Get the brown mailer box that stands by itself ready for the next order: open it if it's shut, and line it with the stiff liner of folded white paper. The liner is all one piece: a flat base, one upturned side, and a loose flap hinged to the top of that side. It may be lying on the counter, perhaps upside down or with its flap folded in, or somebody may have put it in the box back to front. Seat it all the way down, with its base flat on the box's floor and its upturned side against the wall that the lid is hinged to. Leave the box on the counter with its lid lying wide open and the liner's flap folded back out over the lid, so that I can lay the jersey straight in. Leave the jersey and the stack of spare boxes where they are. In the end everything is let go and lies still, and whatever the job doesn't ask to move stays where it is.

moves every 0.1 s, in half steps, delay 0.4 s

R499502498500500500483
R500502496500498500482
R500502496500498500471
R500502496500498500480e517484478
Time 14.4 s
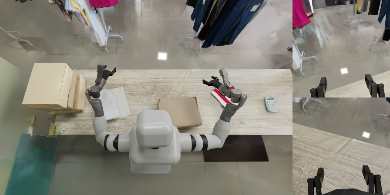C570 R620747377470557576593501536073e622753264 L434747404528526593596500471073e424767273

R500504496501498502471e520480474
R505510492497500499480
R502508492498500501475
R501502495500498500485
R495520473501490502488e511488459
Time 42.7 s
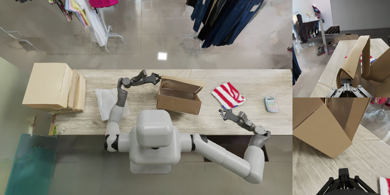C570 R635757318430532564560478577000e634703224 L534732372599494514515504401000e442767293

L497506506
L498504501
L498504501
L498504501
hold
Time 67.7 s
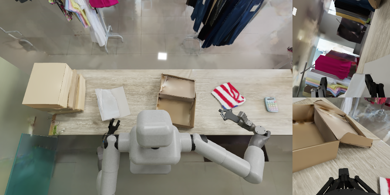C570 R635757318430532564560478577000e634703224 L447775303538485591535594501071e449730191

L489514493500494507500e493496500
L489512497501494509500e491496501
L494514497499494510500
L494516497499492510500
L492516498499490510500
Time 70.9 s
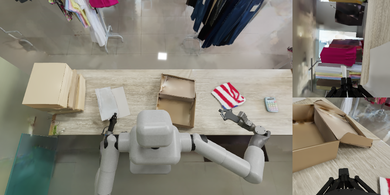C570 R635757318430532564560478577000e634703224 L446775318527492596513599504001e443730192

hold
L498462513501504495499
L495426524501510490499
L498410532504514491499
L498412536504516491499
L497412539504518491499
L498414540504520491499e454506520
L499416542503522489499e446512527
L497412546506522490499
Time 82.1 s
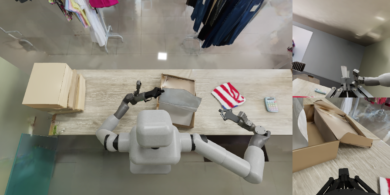C570 R635757318430532564560478577000e634703224 L534719342585448506483463409001e425767278

L511538549488502503499
L509530539490502503499
L509532539490500503499
L510540548488500503499
L506532538492500502499
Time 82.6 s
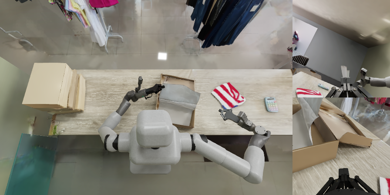C570 R635757318430532564560478577000e634703224 L536728354586451511484453413001e430767283

L507534535492500502500
L508544544488500503499e531502517
L507534535489500502499e526504513
L504530530491500501499
L503536533492500502499
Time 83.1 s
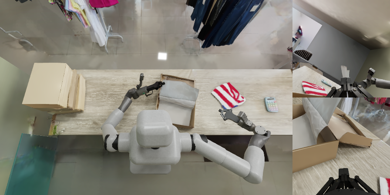C570 R635757318430532564560478577000e634703224 L538737365588454515485444418001e434767288

L504526523
L504520519496500500499
L504522519494500501499
L503516512
L502512511
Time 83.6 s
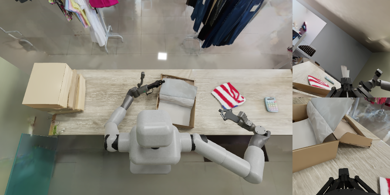C570 R635757318430532564560478577000e634703224 L540747373588457519486437424001e440767292

L503514512497500499499
L503514512
L501506506
L500504507498500501499
L501508509
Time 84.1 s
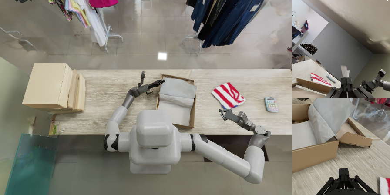C570 R635757318430532564560478577000e634703224 L540752377589459521486434427001e442766294

L501512509497500502499
L502514508
L503512505
L501506502
L500504500
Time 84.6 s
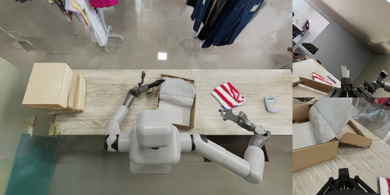C570 R635757318430532564560478577000e634703224 L541754379588459522486432428001e444766295

hold
hold
L500504500
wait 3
R500500500498500501516 L502516511483500503522
R500500500498500501516 L505528520466500506522
R500498500500500500529 L503526521464500505515
R500498500500500500519 L499520522465500504500
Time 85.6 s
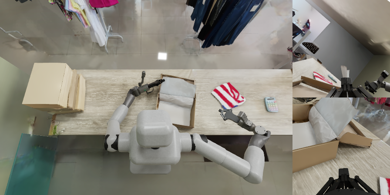C570 R635757318430532564560478577000e634703224 L541755380589460522487431429001e444766296

R499500498500500500527 L477512520473498502505
R499500498500500500518 L456502519482498501505
R500500500500500500526 L436492517491498501507
R500500500500500500518 L429480514499500498505
R500500500500500500511 L445480509
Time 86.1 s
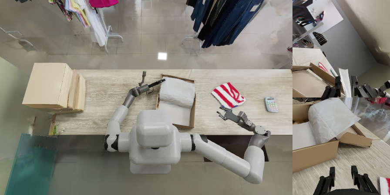C570 R635757318430532564560478577035e634703224 L542764385591473532491413451022e444766295

R500500500500500500510 L449470504502498499510
R500500500500500500508 L442458497502498499509
R500500500500500500505 L432456496502498499506
L459472497e485500486
L460470496501500497518e486502485
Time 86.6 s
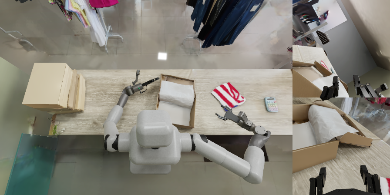C570 R635757317430532564560478577066e634703224 L528763387591476534492410457030e437765293

L448458491500500496518
L439454494502498499511
L457468495
L465472495502500499518
L466474494501500497518
